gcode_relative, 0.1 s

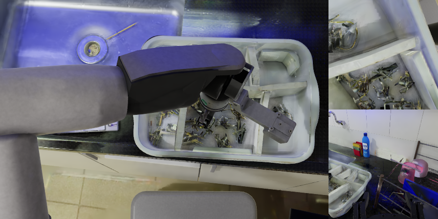R 255 -422 251, 90 37 -25, 39 -92 2, 70. L 355 -38 17, 0 5 -100, -88 47 2, 2. Camera 150 -4 867, 25 7 -97, 2 -100 -7

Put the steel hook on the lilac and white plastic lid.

T2 G91 G1 X-1.7 Y-2.6 Z3.2 A-1.8 B1.0 C-0.1 S0.0
